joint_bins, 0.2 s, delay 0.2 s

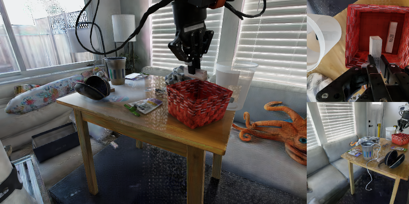R joints -12 -18 -9 -132 -1 128 -97, 480 -183 138, 21 -5 -98, -95 20 -22, 14. Camera 102 -429 226, 62 68 -39, 73 -68 -2

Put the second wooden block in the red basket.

129 135 126 122 129 142 128 0
